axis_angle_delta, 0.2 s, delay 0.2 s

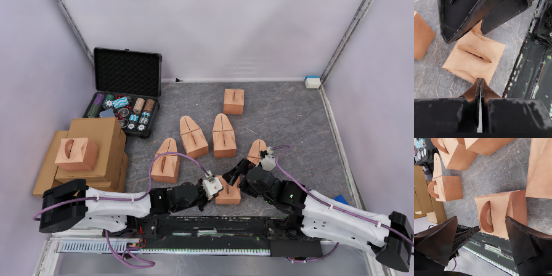R 154 -84 134, 65 44 -62, -13 -74 -66, 83. L 110 -19 102, 38 -81 -45, -90 -43 0, 0. Camera -139 -8 952, 50 3 -87, 2 -100 -2

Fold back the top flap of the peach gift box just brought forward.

right position: 0.1 0.0 -0.6; rotation: -0.02 -0.98 -0.21 0.9; gripper: 8.4
left position: -0.2 0.2 -1.4; rotation: -0.65 -0.75 -0.17 0.1
